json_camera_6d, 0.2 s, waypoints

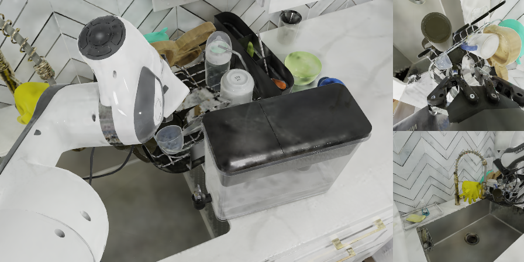R -56 -70 845, 20 16 97, -3 -98 17, 47. Camera 832, -1 -57 -82
{"arm": {"position": [-0.056, -0.070, 0.845], "rotation": [-0.978, 0.068, 0.196, -0.035, -0.985, 0.170], "gripper": 0.047}}

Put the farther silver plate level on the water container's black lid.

{"arm": {"position": [-0.054, -0.073, 0.848], "rotation": [-0.985, 0.039, 0.170, -0.012, -0.987, 0.157], "gripper": 0.047}}
